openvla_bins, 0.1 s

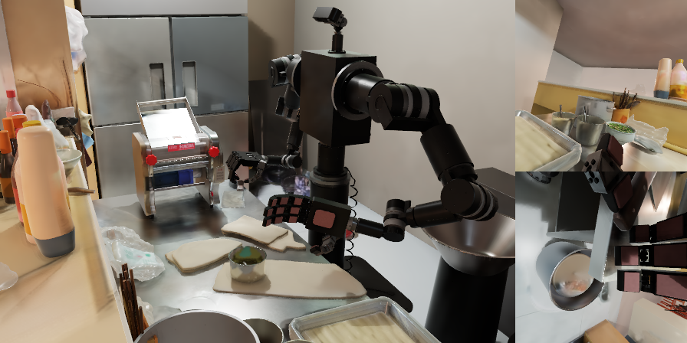R -96 51 2492, -22 65 -73, -97 -5 25, 25, tips -24 92 160, -27 136 163, -40 133 119, -37 152 94. L 156 217 1489, -71 70 -3, 61 64 47, 122, tips -34 -91 164, 69 -223 214, 65 -250 188, 61 -267 155. Camera 922, 0 -94 -34

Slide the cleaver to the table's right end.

126 127 131 127 127 127 52 128 128 128 128 128 128 128 128 128 128 128 128 128 128 128 128 128 128 255 128 128 128 128 128 128 128 128 128 128 128 128
